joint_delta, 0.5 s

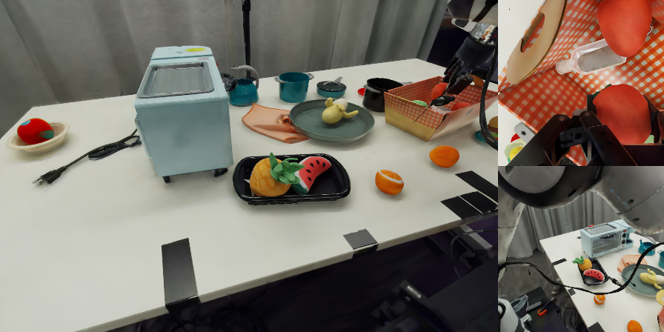R joints -30 35 -9 -104 25 150 -101, 562 -431 84, 25 -6 -97, -67 71 -22, 46. Camera 147 387 388, 73 -30 -62, -41 -91 -3

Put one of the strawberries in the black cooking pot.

R510480490479485491511459
